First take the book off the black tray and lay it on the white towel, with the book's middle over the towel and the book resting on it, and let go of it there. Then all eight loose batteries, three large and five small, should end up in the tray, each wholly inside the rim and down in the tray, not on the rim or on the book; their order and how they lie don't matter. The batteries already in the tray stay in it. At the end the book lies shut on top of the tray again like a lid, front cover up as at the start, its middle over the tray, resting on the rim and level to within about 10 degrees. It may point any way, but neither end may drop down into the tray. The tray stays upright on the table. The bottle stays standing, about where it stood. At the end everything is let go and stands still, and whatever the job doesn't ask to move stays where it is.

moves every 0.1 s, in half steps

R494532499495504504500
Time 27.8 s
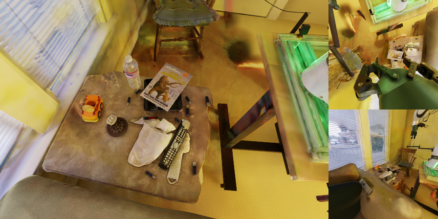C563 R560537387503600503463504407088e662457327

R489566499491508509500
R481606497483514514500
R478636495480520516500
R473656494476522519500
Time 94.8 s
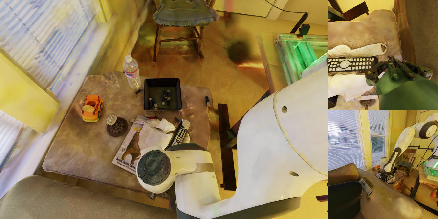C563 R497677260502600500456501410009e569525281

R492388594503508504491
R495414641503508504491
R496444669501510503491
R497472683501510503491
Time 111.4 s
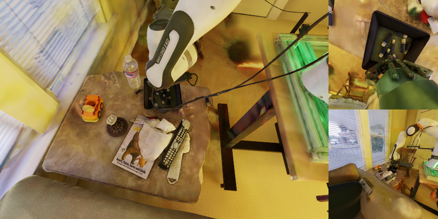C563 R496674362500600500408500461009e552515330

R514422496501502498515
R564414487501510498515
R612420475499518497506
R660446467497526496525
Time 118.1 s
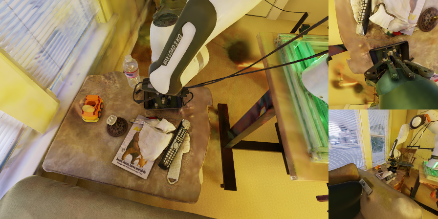C563 R497661345500600497402500517014e557503319

R430618523505504498490
R463598521
R480572519
R484544516
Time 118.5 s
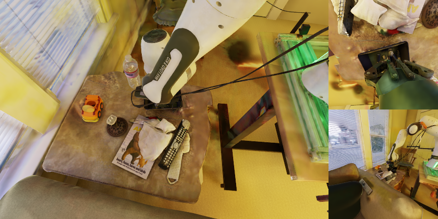C563 R493672346501600499402501519014e553515318

R485526515
R488518514
R491518513
R496518511
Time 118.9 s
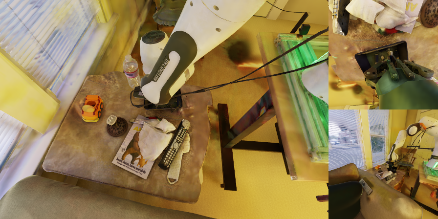C563 R491673347500600500402500519014e553517318

R500516509
R500512504
R499504502
hold
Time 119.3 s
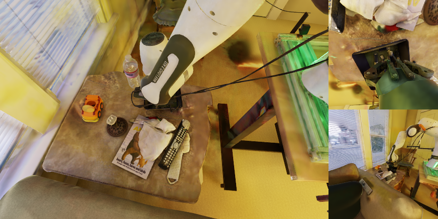C563 R491675348500600500402500519014e552519319

R499496497
R501496498
R503496499
R503498499
R503498499
R503498499
R503498499
R503498499
R503498499
R503498499
R504498497
R504498497
R504498497
R504496497
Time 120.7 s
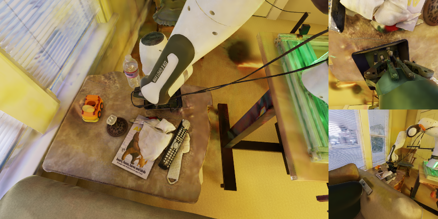C563 R491675348500600500402500518014e552519319

R502462496500500500515
R502428496500500500515
R471404507506508497515
R442390518515518494506
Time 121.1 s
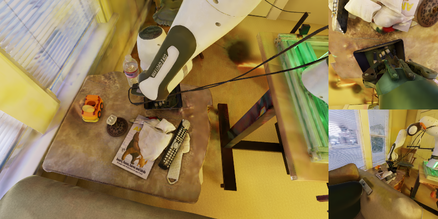C563 R488669349500600500402500519029e553515318

R405414532525530491500
R375448536533538491500
R382494531532534492500
R398534533529526493500
